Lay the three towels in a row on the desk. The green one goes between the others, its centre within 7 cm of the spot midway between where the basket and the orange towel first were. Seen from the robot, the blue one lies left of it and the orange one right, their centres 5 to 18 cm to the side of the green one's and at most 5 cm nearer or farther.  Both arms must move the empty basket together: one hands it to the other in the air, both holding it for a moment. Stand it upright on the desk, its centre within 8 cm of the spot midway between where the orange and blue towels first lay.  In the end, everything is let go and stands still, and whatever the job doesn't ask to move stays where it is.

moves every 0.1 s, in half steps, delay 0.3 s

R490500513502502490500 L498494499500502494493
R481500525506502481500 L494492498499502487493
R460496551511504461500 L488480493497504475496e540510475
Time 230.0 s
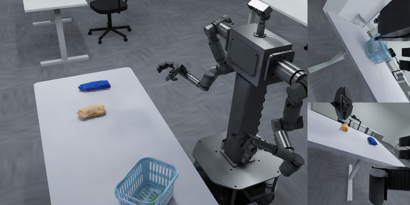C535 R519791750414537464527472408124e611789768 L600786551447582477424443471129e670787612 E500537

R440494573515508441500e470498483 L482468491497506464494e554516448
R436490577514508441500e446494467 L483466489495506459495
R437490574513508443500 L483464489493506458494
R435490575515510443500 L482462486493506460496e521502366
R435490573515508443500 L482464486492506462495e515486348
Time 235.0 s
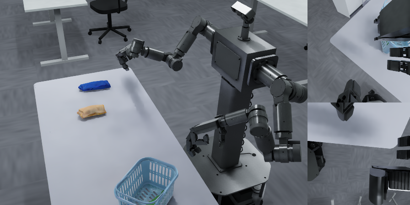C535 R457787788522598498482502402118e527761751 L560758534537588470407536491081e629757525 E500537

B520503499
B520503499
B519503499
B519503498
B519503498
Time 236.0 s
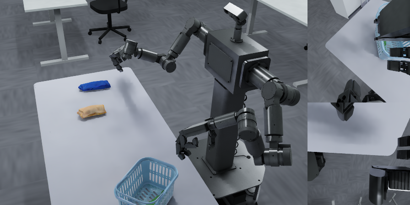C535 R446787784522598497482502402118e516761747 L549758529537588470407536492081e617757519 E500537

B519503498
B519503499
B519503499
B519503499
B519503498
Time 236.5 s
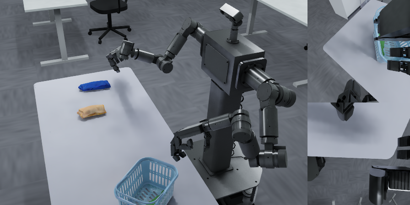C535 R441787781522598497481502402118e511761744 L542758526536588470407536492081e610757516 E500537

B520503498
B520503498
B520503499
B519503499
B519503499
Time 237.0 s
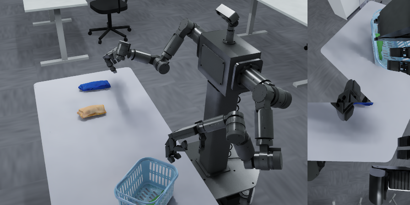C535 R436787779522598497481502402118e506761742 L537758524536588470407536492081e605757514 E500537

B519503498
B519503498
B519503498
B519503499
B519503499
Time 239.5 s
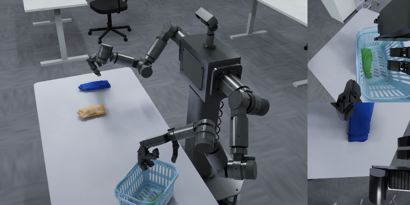C535 R411787769522598497480502402118e480761730 L508758512536588469407536494081e575757501 E500537

B519503498
B519503498
B519503499
B519503499
B519503499
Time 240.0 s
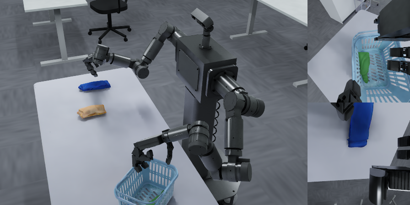C535 R406787767522598497479502402118e475761728 L502758510536588469407536494081e569757498 E500537

B514503499
B509502499
B505502499
hold
hold
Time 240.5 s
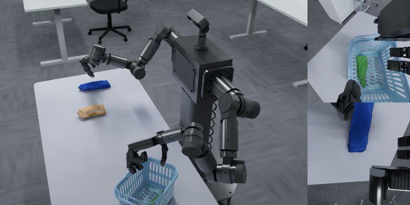C535 R401787765522598497479502402118e470761726 L496758507536588469407536494081e564757496 E500537

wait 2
R494518492 L494532487501496498500
R488536485501500503500 L490560473501494498500
R488570485 L497592484
R486600485 L501614498
R494592492 L506622502
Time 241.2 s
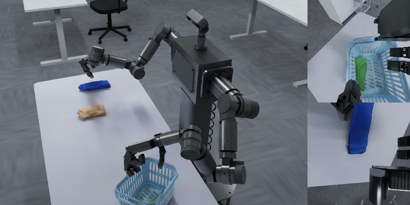C535 R400790765521598497478502402118e469761726 L494761505536588469407535493081e565759497 E500537

R501576498 L504618501
R500554500501498498484 L511606500
R500532500501498498484 L515592495
R500516500500500500480 L515574495
R502504501500500500477 L514556496
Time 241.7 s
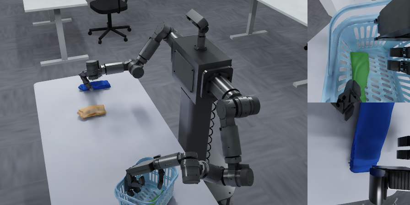C535 R397812762521598498479502402108e468759724 L494791503536588469407536492081e578775508 E500537

R502502501500500500484 L509540499e512516526
R500504500500500500479 L502530501e505512523
R498494499500500500491 L492520510500500500486
R500486500500500500492 L488512517500500500486
R501456498500500500492 L487506519500500500491
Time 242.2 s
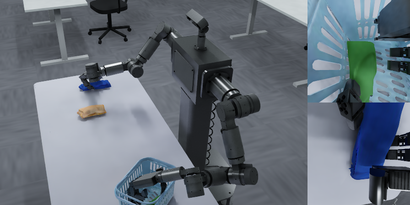C535 R397815762521598498479503402063e468758724 L496807502536588470407535492081e585781516 E500537

R502426501500500500493 L487502519500500500487
R500402500499500502504 L495486509500500500507
R501390498 L501472498500500500508
R498416499 L514486486498500499526
R498446499 L521500476496500501524
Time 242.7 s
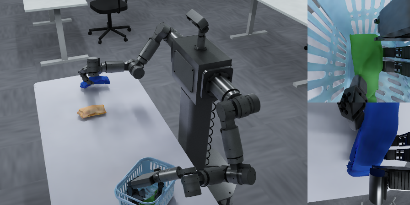C535 R398800762522598498480503402061e468759724 L494809506537588471407536492053e584782518 E500537

R500476500 L514504486497500501509
R500494500 L504502499
hold
hold
hold
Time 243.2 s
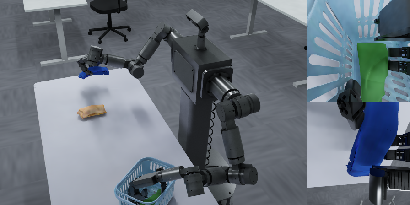C535 R397787761521598498480502402060e469759724 L496806503536588469407535491078e586781517 E500537

R505500485501488503500 L502514501494504504500
R511500470502476505500 L504528501488508511500
R523500440504454512500 L502532505487508512500
R531498418505436517500 L502528507488510515500
R536502409507428517500 L499522510495508509485
R537500407507426517500 L497518516501504503486
R541502402509422518500 L498512512500504500481
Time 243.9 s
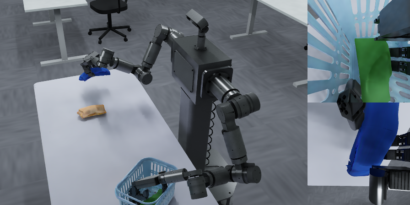C535 R402785749512599507512505401060e484773728 L496812503524587456403525495077e591784521 E500537

R540500398509420518500 L501508509500504500478
R540498404509422518500 L503504503500504500482
R537498407509424518500 L503502503503504499483
R537500407511424517500 L501500503503504499481
R536498409511424517500 L501496503501502498482
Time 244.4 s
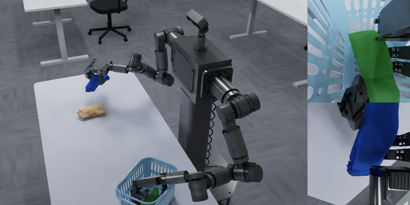C535 R411784725488598514569518430061e508786746 L495814505521587455402522498043e593785524 E500537

R536496409509426518500 L502482501501500498482
R537498407510426519500 L502468501
R536498409512426519500e463436576 L500442500
R536496409510424519500e468458542 L498424499
R533496412512426521500 L497408497
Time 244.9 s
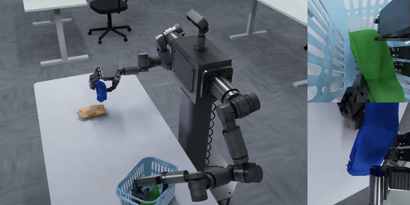C535 R421783699464593502593536493061e515778778 L497812506522588457403525501039e592784521 E500537

R531496411512426521500 L499398497
R534496404510422520500 L496388499e443466452
R541492389508412520500e404522405 L494382500e431456450
R545488384509424516500e374490430 L494386500
R542496392513442511500 L492388497
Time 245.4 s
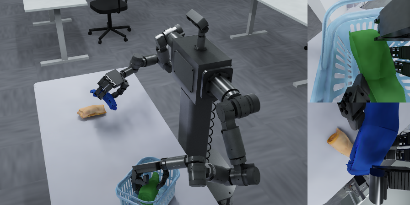C535 R430783675453587482568548556061e510776778 L496789506522588457403525500039e584778511 E500537

R538498384518464508500 L494418498
R541502377523482506500 L496442499
R541504375525488507500 L500474500
R540502372525490507500 L498494499
R539504374525492507500
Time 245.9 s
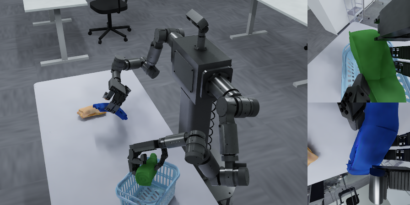C535 R442783644459586470523542588060e484773757 L494762507522587456403524501039e569765499 E500537

R543502371525490507500
R539502370525488509500
R544500367523488506500
R544524378520492503500e536470347
R538550390518494504500e561478360
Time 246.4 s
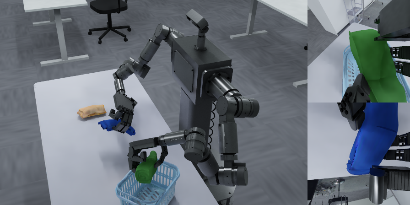C535 R454785609459590488513519597060e467761730 L494760507521587456403524501039e567763498 E500537

R536576420510494501500
R526596450
R516588472
R508578488
R508548494
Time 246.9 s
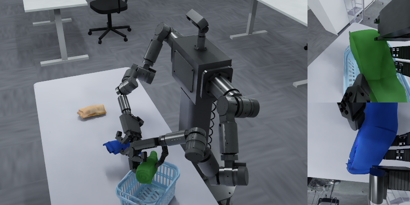C535 R463798581455589498505505600060e475753696 L495760506521587456403524500038e568763498 E500537

R509524499
R500512500
hold
hold
hold
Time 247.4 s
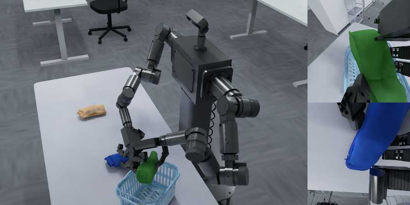C535 R464813579456590499506504600059e482752689 L495760506521587456403524500038e568763498 E500537

hold
R500498500500500500514
R500496500
R500494500500500500516
R500494500500500500506
R500490500500500500520
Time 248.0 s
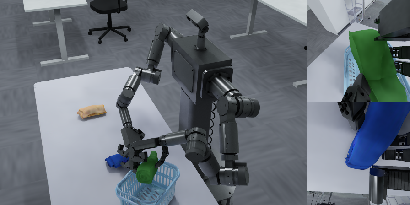C535 R465812578456590498506505600062e482752689 L495760506521587456403524500038e568763498 E500537

R500484500500500500518
R500454500500500500514
R500426500500500500509
R490408509499500502505
R488392515
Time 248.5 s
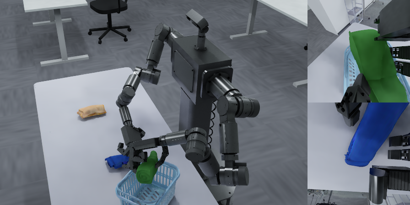C535 R466807578458591499506504600087e480752691 L495760506521587456403524500038e568763498 E500537

R471424541499504502500 L493500521500508500490
R458462566500506500500 L483500541500516500490
R444490593499508496507e481544576 L466500577502532501490
R436502609499508496507e490552588 L453502609502546501490
R435506613499508496507 L446502621502550501490
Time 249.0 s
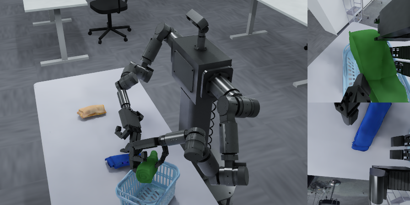C535 R462786584458591499508505600091e471750700 L494761509521587455403525504038e567763499 E500537

R435504613500510494505 L445502625502550501490
R437502611500510494506 L447504626502550501490
R437504611500510494505 L447500626502552501490
R440504608500508494506 L446500627503552499490
R442504603500508494500 L446502627503550499490e423464581
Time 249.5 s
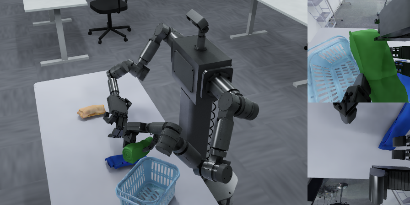C535 R445785613462593501516505599101e465758723 L481762539499588452414524545037e552760508 E500537

R441502606500510494506 L447504626502548501490e428458585
R439502612500510494505e496484577 L449508626503546499490
R439504612500508494506e498480571 L457528610501532498490
R437502611500508494505 L462544595500520500490
R440502610498510493506 L464566591500508500490
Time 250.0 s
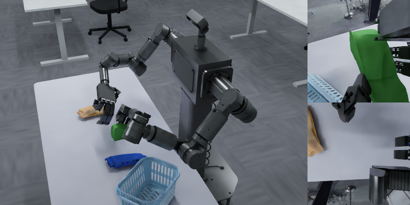C535 R428786642467594503524505597109e464758744 L466764572477589460445522580037e533752527 E500537

R439504612501510492505 L465586589
R445500602501508492506 L470592574
R448498594499508496500 L477600560
R463502570499506496500 L488608534
R475502548499504496500 L498616512
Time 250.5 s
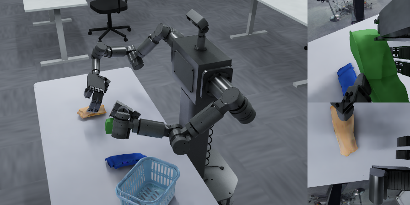C535 R409787675474596506534504594118e465753759 L454782601471589464456521587037e526747545 E500537

R488500521 L501598503
R499498504 L502576501
L502550501
L502528501
L500510500
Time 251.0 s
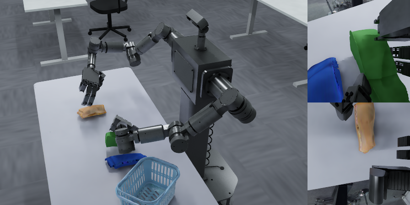C535 R403787687476597506537503593120e464749762 L452809605472589463456522587037e526749551 E500537

hold
hold
hold
hold
R501522496 L500500500500500500504
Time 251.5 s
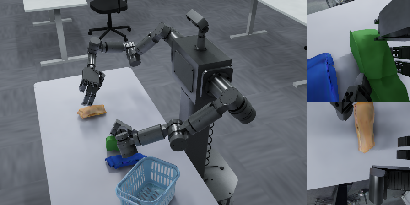C535 R403787687476597506537503593120e464749762 L452814605472589463456522587037e525747552 E500537

R500544494 L500498500
R503578492500498500500 L500496500500500500517
R503604491502496501500 L500494500500500500517
R505596493 L500490500500500500538
R503576497 L500486500500500500526
R501546498498500499483 L500458500500500500521
R503526499499500497483 L500430500500500500513
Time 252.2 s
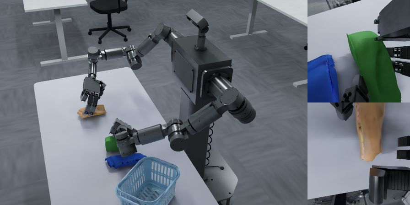C535 R403805686475596507536503593120e464753757 L452812605472589463456522587053e525747552 E500537

R501510498501500498480 L502406488
R500504500500500500478 L504388476
R500502500500500500483 L510388448499502502492
R500502500500500500479 L514394422499502502492
R500496500500500500496 L517414408500496500495
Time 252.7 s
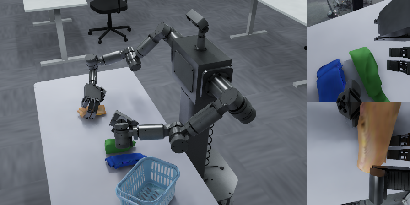C535 R403814685475597506535503593076e463753751 L453792603473589463456522587080e526748547 E500537

R500490500500500500490 L519430403501492498500
R500456500 L521456391501484496500
R500424500 L523480379502476494500
R498400499 L527492374501472492500
R497386503 L529496374501470490500e531520447
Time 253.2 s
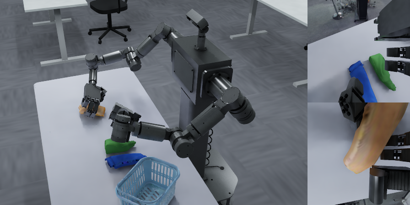C535 R404810684476597506535503594051e463752753 L458769578476590462451522584068e527746533 E500537

R499414502 L527496374501470490500e530514451
R497446501 L527498374501470490500
R499476502 L528496370501470490500
R500494500 L528496370501470490500
L520496405500476494500
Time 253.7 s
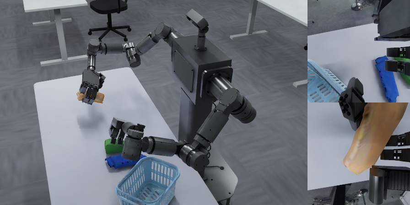C535 R404787685476597506535503594051e463749760 L465768543496592460431526568068e535749517 E500537

L513498443499486496500
L507500475
L503500492
hold
hold
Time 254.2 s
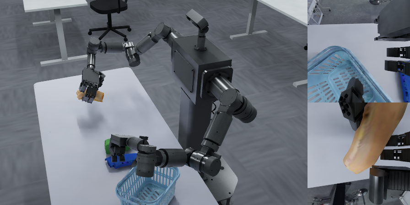C535 R403786684475597506535503594051e462748761 L470767522508592461422530554068e542748507 E500537

hold
R514500484500496500500 L500520500
R528502468500490500500 L503542499499498502500
R554502438500482500500 L504568499
R575502412500474500500 L503588499
R586500399499470502500 L502588501
R589502398500472500500 L502578501
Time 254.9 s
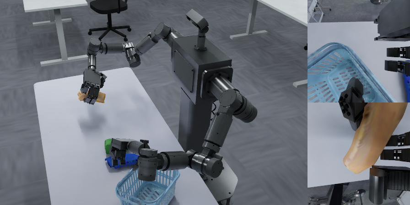C535 R408786679475597505530503595051e462749759 L470773522508592461421530554068e544752507 E500537

R593504393500470500500 L502554501503500499485
R595506391500468500500 L502532501503498499485
R578532409500476500500 L502514501500498500483
R564560427500484500500 L502504501500500500480
R542586453500494500500 L500502500500500500484
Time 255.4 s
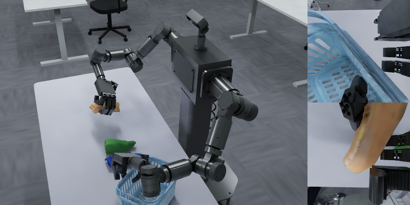C535 R432787652475597498503503600051e462754746 L470792521509592462421530554050e549760510 E500537

R528600468 L500500500500500500479
R516584484 L500500500500500500496
R509562493 L500500500500500500492
R503536497501500498512 L500480500
R502516501501500498512 L500462500
